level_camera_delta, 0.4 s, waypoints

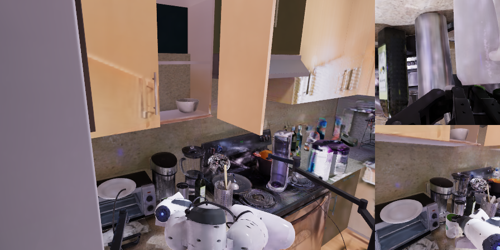R -79 778 1127, 9 44 89, -98 -10 15, 9. Camera 926, 0 27 96, 100 0 0

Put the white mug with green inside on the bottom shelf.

R513363510499494501491
